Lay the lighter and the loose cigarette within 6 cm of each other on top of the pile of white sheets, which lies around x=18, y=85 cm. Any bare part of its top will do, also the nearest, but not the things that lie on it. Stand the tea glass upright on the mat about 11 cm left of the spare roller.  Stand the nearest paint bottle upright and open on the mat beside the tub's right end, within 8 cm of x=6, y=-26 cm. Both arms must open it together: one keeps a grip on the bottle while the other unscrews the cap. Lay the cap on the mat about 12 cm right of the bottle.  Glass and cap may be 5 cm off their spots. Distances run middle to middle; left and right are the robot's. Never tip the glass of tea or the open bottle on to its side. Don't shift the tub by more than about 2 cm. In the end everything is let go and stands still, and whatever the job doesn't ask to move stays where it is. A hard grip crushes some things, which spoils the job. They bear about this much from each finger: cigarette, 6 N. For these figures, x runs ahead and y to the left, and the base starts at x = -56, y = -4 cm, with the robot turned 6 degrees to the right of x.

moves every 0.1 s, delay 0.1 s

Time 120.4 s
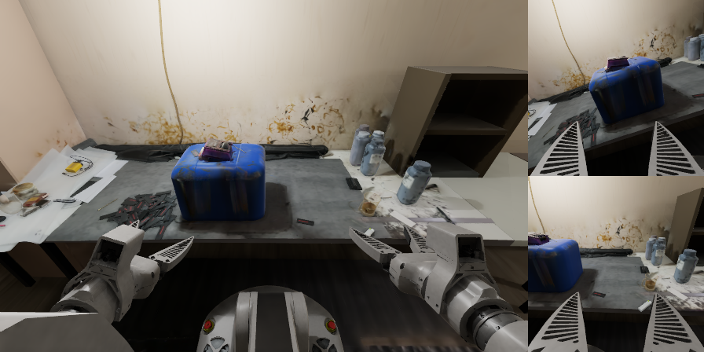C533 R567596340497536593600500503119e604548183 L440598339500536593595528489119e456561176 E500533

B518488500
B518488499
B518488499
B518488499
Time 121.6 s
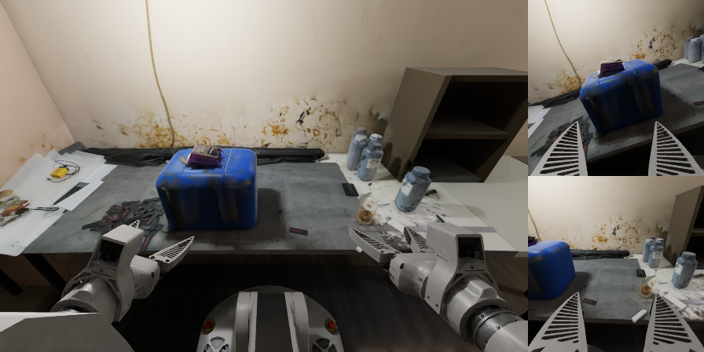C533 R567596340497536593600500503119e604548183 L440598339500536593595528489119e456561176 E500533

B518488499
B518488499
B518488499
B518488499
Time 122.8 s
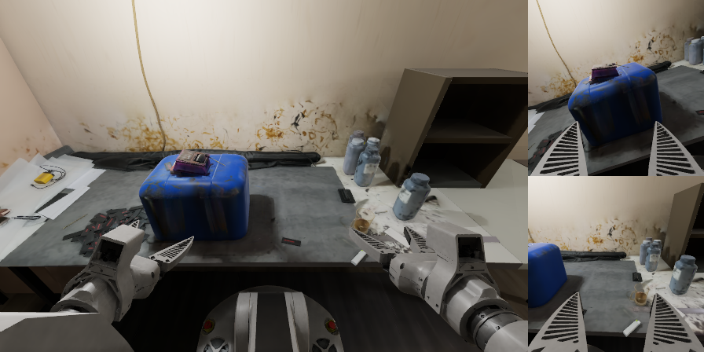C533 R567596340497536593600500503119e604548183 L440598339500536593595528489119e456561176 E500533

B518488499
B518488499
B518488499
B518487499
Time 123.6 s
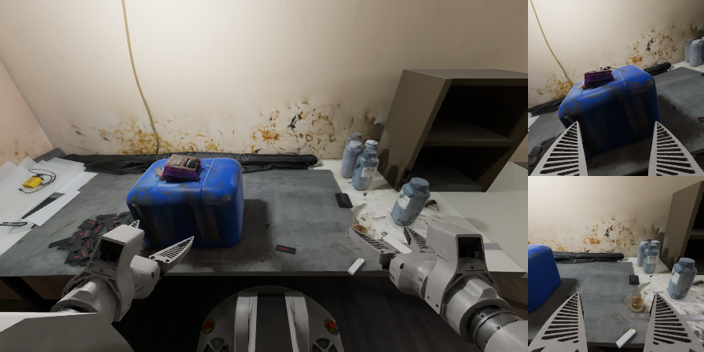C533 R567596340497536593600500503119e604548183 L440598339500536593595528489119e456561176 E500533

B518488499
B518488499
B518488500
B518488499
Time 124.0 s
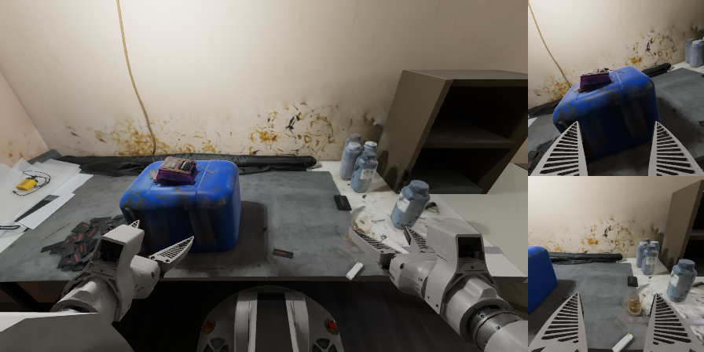C533 R567596340497536593600500503119e604548183 L440598339500536593595528489119e456561176 E500533

B518488499
B518487499
B518487499
B518487499
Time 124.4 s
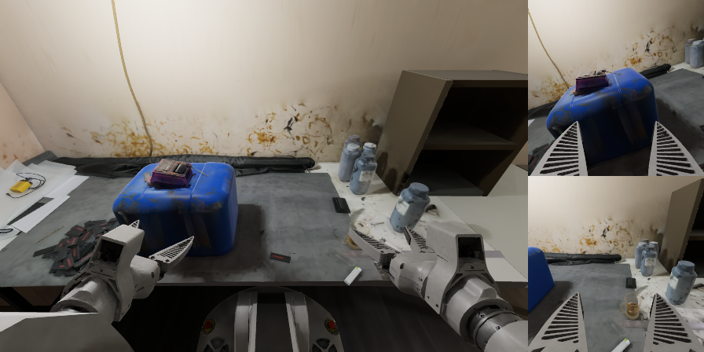C533 R567596340497536593600500503119e604548183 L440598339500536593595528489119e456561176 E500533

B518488499
B518488499
B518488499
B518488500
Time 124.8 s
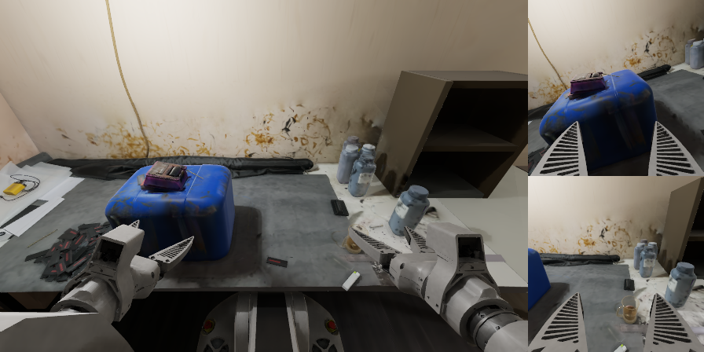C533 R567596340497536593600500503119e604548183 L440598339500536593595528489119e456561176 E500533

B518488500
B514490499
B510493499
B506496500
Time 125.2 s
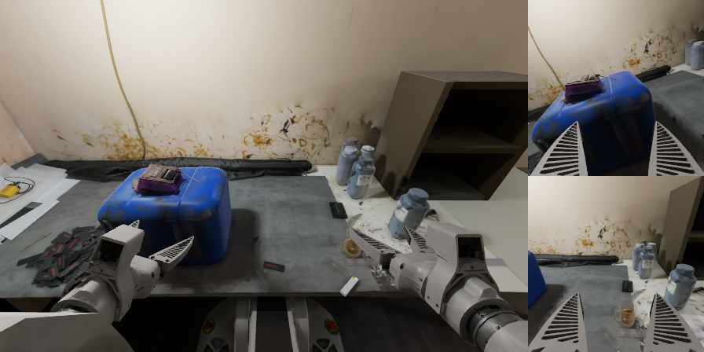C533 R567596340497536593600500503119e604548182 L440598339500536593595528489119e456561175 E500533

hold
hold
hold
hold
R501501505500500499480 L506502500500501499491
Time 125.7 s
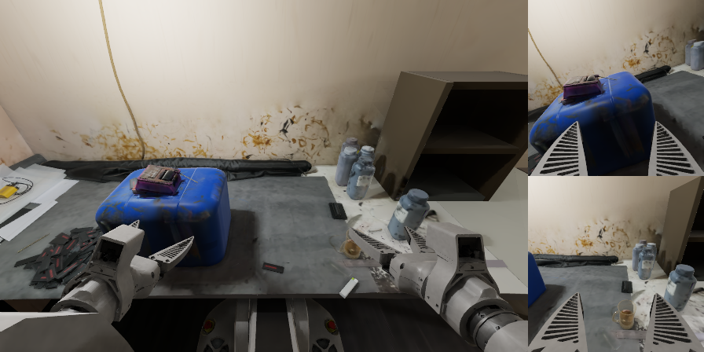C533 R567596340497536593600500503119e604549183 L440598339500536593595528489119e456561176 E500533

R503503510500500499480 L512504500500503498491
R507507524499501497493 L528510500499507497500e472500498
R511510536499502495500 L541513501499510496500e464503500
R513509550498500494500 L555519501498513495500
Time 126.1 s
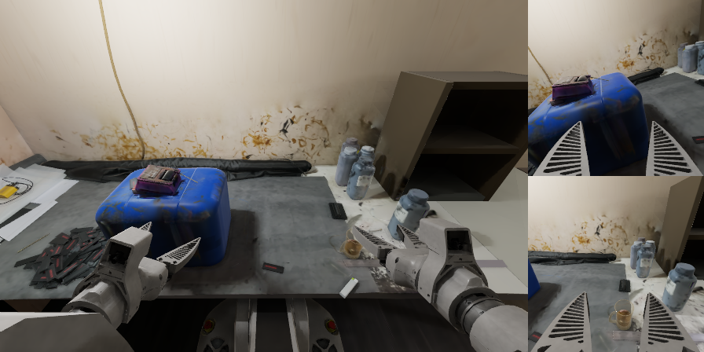C533 R570600347500538592600497501099e607559194 L450601340510537592595524481110e451563176 E500533

R515510558496499494500 L561521502498515493500
R521503562494499494500 L563521504498515493500
R522500561492498495500 L563520507498515494500
R524495559491497495500 L563519509497515495500
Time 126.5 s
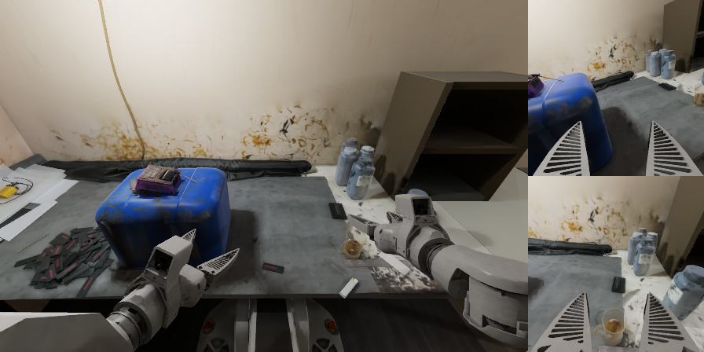C533 R575607368501550586600492504099e615572221 L476610341532538587591513460110e443571182 E500533

R526493555489497496500 L562518511497514495500
R527491548488497497500e520481580 L561516513498514496500
R530487544487497497500e518470574 L561516515498514496500
R531485534487499498500 L561515517498514497500
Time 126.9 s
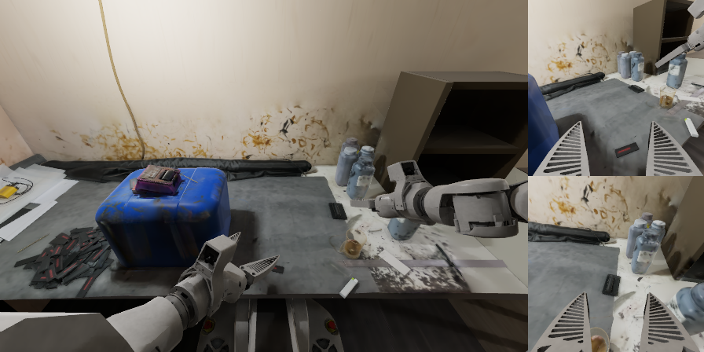C533 R583609384498565576599491510099e622570249 L499617344549539578583506444110e441583195 E500533

R535479529489500498500 L560515518498514498500
R535478521489501498500 L560514519498513499500
R534476516490502499500 L560513519498513499500
R535473513490502500500 L559513518497513500500
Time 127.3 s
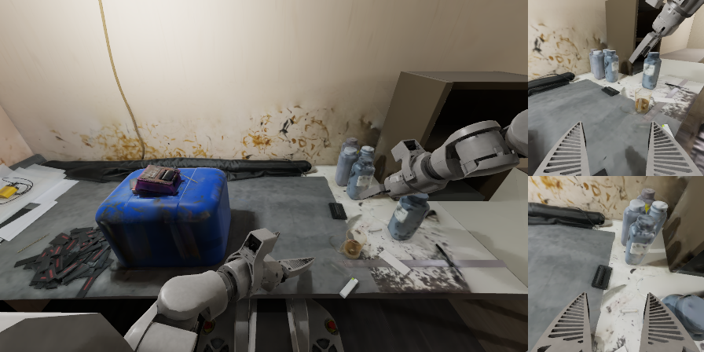C533 R596607391499581559599492513099e625556272 L528625351567541562568500427110e442596218 E500533

R534476507489502500500 L558512519497512502500
R527477506492502500500e498473529 L552509518499510502500
R519480505494502501500e504467517 L545507516499509502500
R518481504496502501500 L536506512499508502500
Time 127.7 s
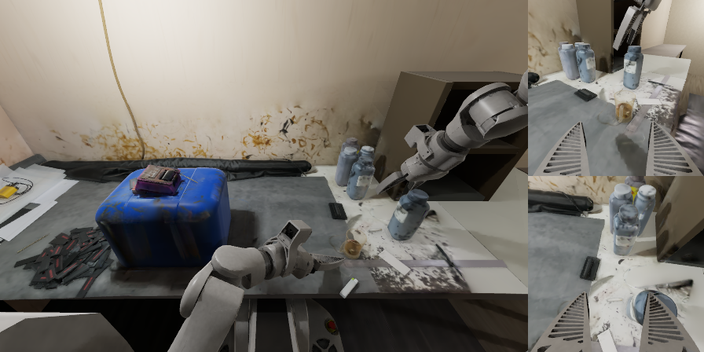C533 R606605390500590544599495512099e625547284 L550631356574545550556498417110e446601239 E500533

R519478505498502501500 L529504510500506502500
R516483503497502500500 L519503507500504502500
R517482504498502500500 L513501504
R514479506499502501500 L506500503
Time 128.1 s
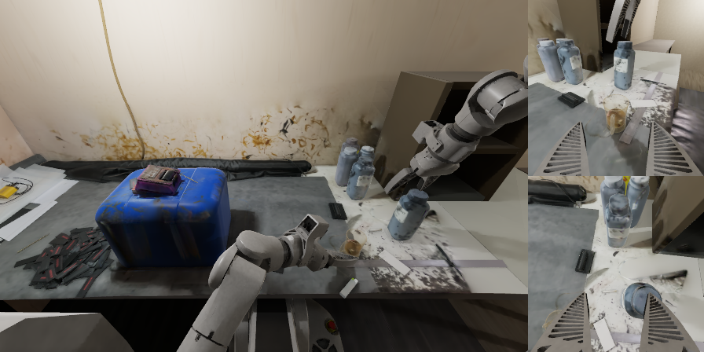C533 R611603389499593538599496511099e626537287 L558632359576547545551499414110e449602249 E500533

R515481504498502500500 L503500501
R515480504498501500500
R513477507499501500500
R514477506499502500500
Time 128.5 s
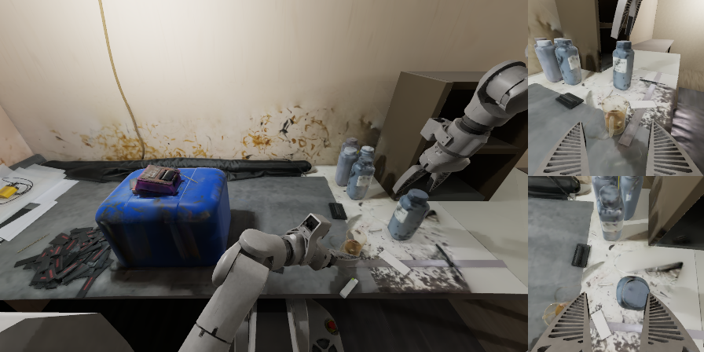C533 R617601387499595531600498509099e626526289 L559632359576547544550499414110e450602250 E500533

R514480504498502500500
R515481503498501500500
R514481503498501500500
R511484502498501500500
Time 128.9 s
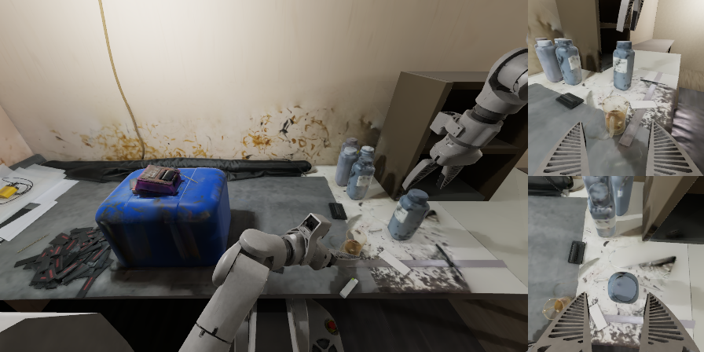C533 R622598385499597525600500506099e625516291 L559632359576547544551499414110e450602250 E500533

R509486503499501500500
R507491502499500500500
R507495500499500499500
R504497500
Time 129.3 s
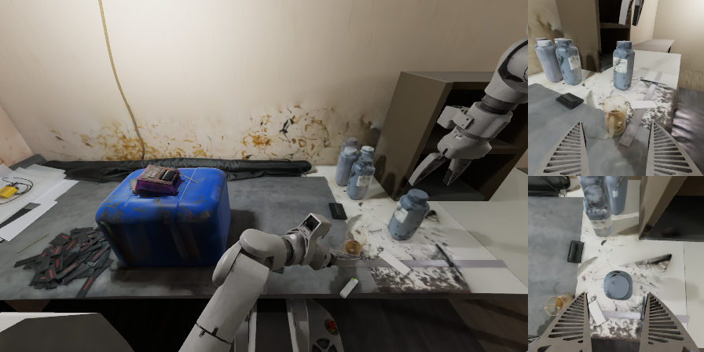C533 R626594385498597522600500505099e623510293 L559632359576547544551499414110e450602250 E500533

R502499500e498493501
Re498495501
R498496505
R498498504
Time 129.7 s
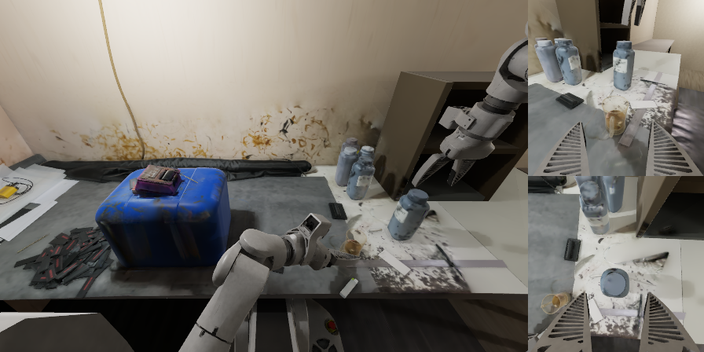C533 R627594384500598521600499505099e623508293 L559632359576547544551499414110e450602250 E500533

R498498503
hold
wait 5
R500504501 L503502502
R499508502 L506504505
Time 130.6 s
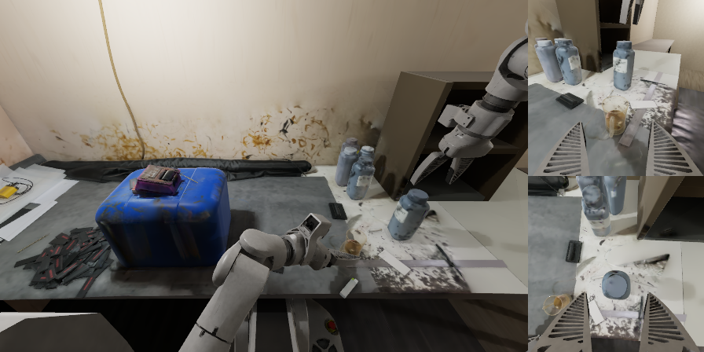C533 R626593385499597522600500505099e623508293 L559633359576547544551499414110e450602250 E500533

R498518504 L516508511
R498515502e498499503 L513505509e502499515
R498519502e497498504 L517506510
R497519509 L520513515
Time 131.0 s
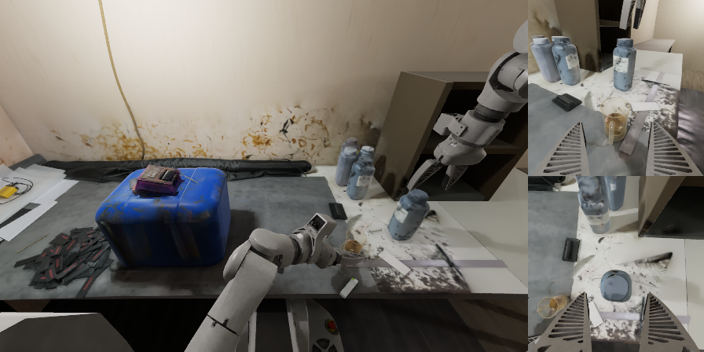C533 R626601386500598522600499505099e622509294 L564637363576547545551499414110e453601255 E500533

R497513506e497502505 L516507510e503497517
R498518502 L518505510
R498519504 L516510512
R499521503 L517509511
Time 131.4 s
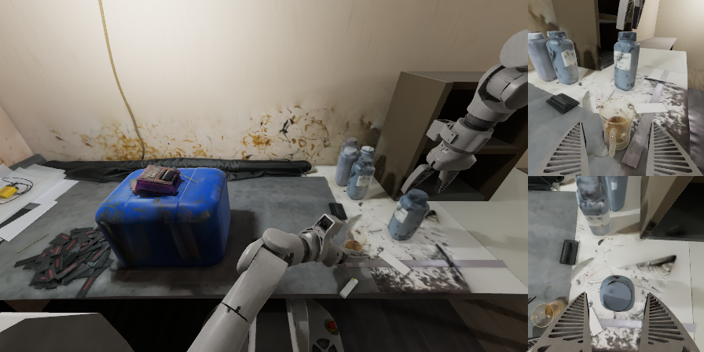C533 R625606389500597523600499506099e622510295 L571641367576548545551499414110e455600261 E500533

R499515501e496499506 L513503507
R500510500e496496504 L509501504
R499499504 L505499502e497498508
R499498502 L503498500e496499506
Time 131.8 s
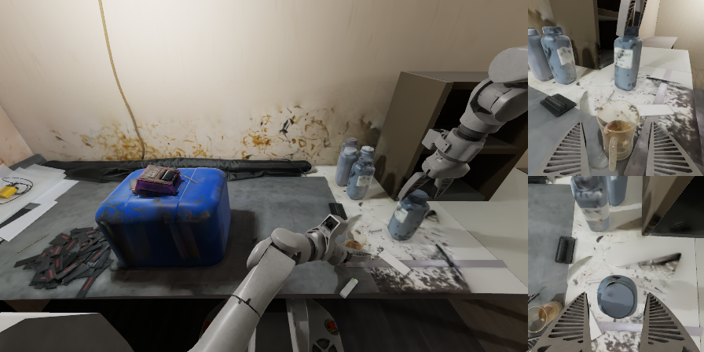C533 R625611390500598522600499506099e621510296 L576642369577547544551499414110e457599265 E500533

L498500501
L498501500
hold
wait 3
L500500500499500500460
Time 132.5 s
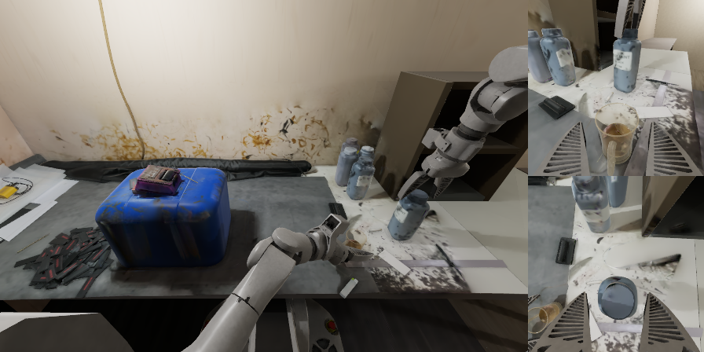C533 R625611390499598522600499506099e621510296 L576643370576547544551499414110e456599266 E500533

L500500500499500500460
L500499500500500500469
L500499500500500500493
L501499500500500499494
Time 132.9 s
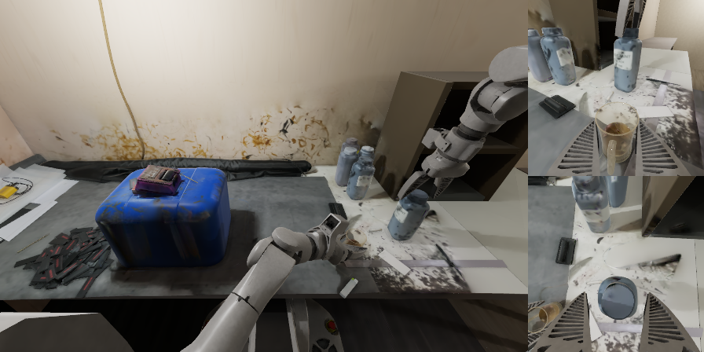C533 R625611390499598522600499506099e621510296 L575643370576547544551499414065e456599266 E500533

L501500500500500500494
L500496500500500500504
R501500499 L500492500
R501500499499500500460 L498485506
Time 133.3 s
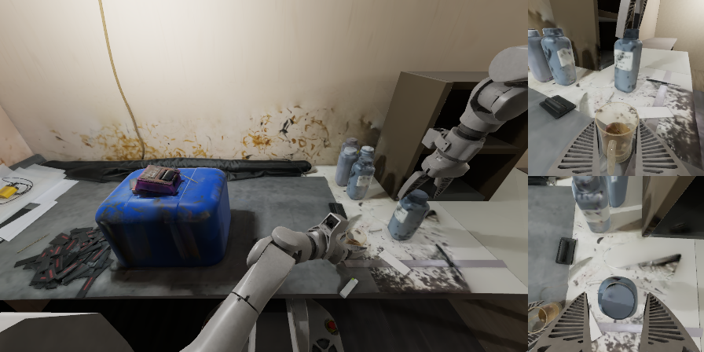C533 R625611390499598522600499505099e621510296 L575642370576547544551499414065e456599267 E500533

R501500499499500500460 L495480511500498500500
R502501499499500500474 L490480524501495500500
R502501498499500500492 L486484532501494500500e499495516
R502501498499500500492e499492500 L483491539500493500500e498494519
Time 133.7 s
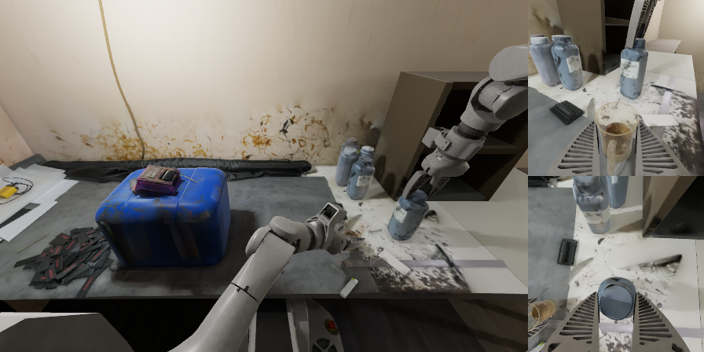C533 R625611390498598522600500505061e621510297 L573635375575547547554498416065e457598269 E500533

R501501498500500500493e499491500 L480497541500492500500
L479499542500491500500
L483497540501492500500
L482496540501491500500
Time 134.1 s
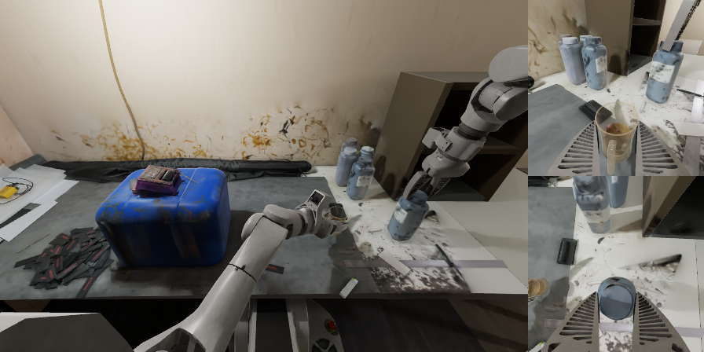C533 R625611390499598522600500506061e621508296 L564635391568548555564498423065e457596275 E500533

L482495540501491499500e499492519
L482497538501491499500e497491520
L478500539501491501500
Re498493502 L481506532501492501500
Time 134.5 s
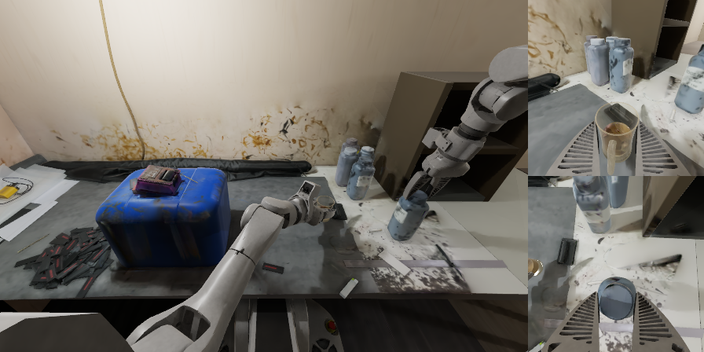C533 R625611390499598522600500505061e621508296 L556635406561548564573498432065e458593281 E500533

Re497492502 L488509526501494500500
L495512516501497499500
L497512510e494496509
L500509505e493497508
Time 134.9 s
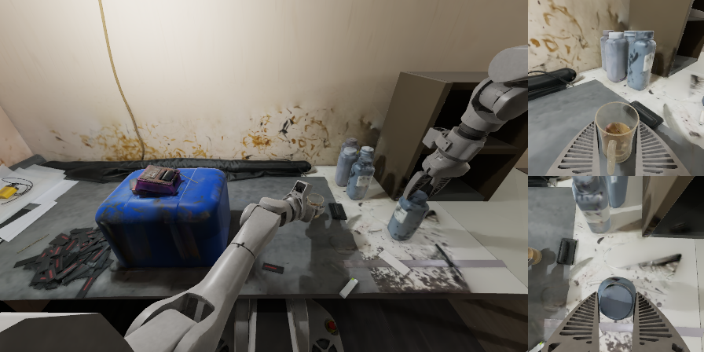C533 R625611390498598522600500505061e620506297 L551640415556547568578499437065e458591285 E500533

L496506504
L498501503
L500499502
hold
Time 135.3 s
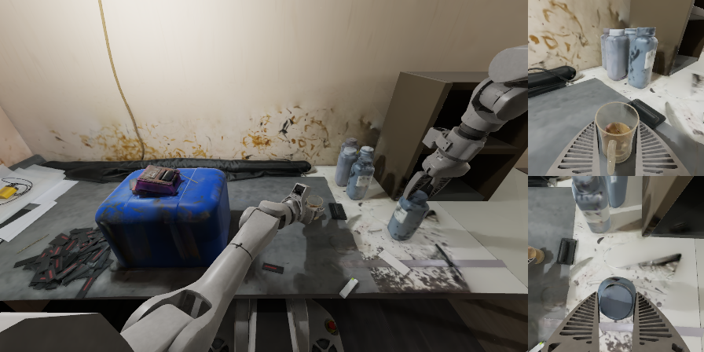C533 R625611390498598522600500505061e620506296 L550643415556547568578499437065e457590287 E500533

hold
hold
L500499501500499500535
L500499501500499500535
L501500500500500500521
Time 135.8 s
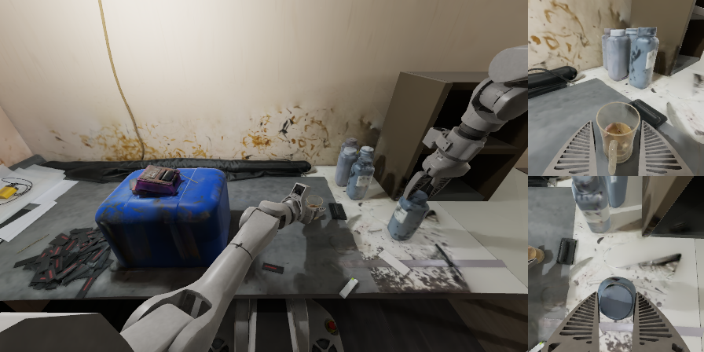C533 R625611390498598522600500505061e620506296 L550643416555547569578499438095e457590287 E500533

hold
hold
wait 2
R499495500 L498498496
R498489500 L495496493
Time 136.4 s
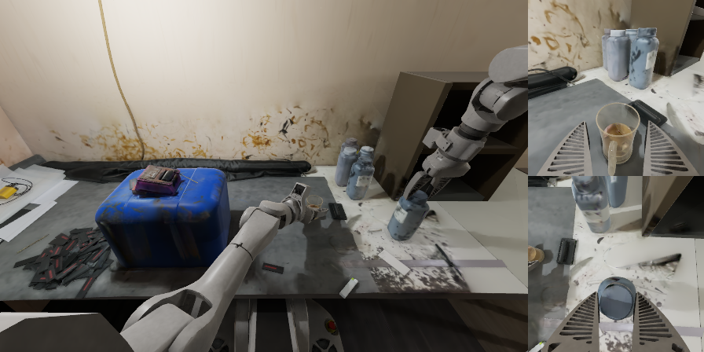C533 R625611390498598522600500505061e620505296 L550642416555546569578499438098e456591286 E500533

R488480501500497500490 L487494483
R477473504501495500490 L479493476
R461476503501492500490 L475491471
R448480504501490501490 L473491468
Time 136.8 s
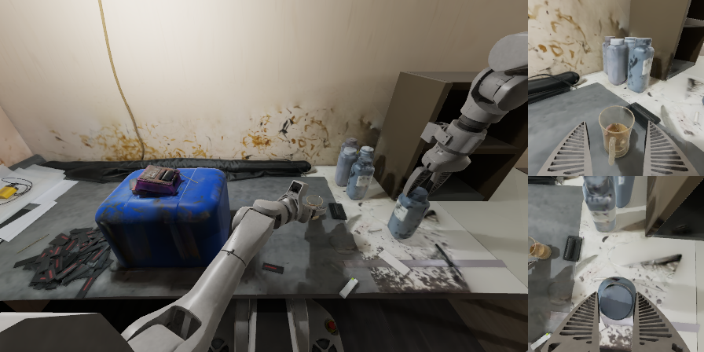C533 R620605388499598520600499510061e619502296 L546635410556545569578499437098e453594279 E500533

R439487503501488501490 L464492462500496500522
R440492502501488500490 L455494457501493498522
R438494502501488501490 L449500452501491498512e478513430
R439494503502489501490 L447502450501489498500
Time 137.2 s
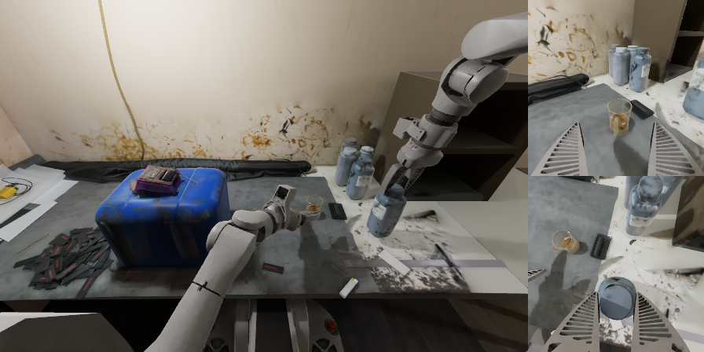C533 R598602387496598519597499525061e617498298 L532628396553542574582499442117e446600260 E500533

R440496502502490501490 L448502449501489498500
R439496501501490501490 L450500449501490498500
R439496500501490501490 L451499450500491500500
R439497498501491501490 L451498451499492501500
